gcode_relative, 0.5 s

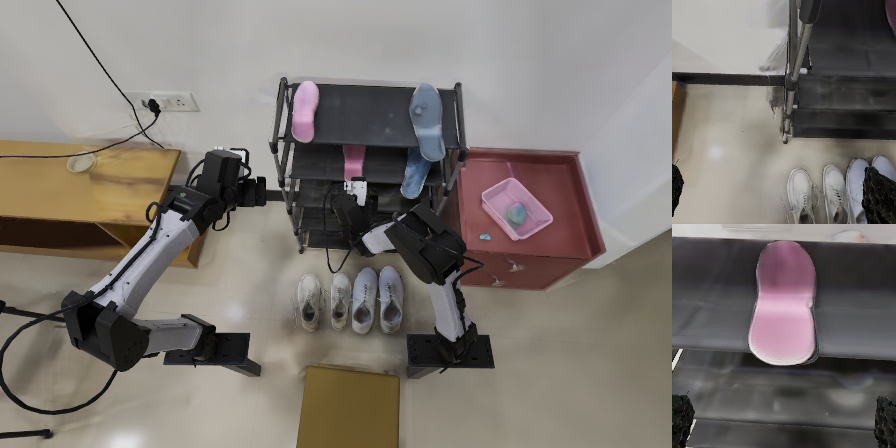R 443 -72 210, 92 -1 -39, -2 -100 -1, 89. L 352 202 387, 70 -5 -71, -6 -100 1, 90. Camera -143 -46 1118, 47 3 -88, 1 -100 -2

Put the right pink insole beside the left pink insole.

T1 G91 G1 X58.8 Y-3.0 Z-20.5 A0.6 B5.8 C0.3 S85.7
T2 G91 G1 X0.0 Y0.0 Z0.0 A0.0 B0.0 C0.0 S89.6
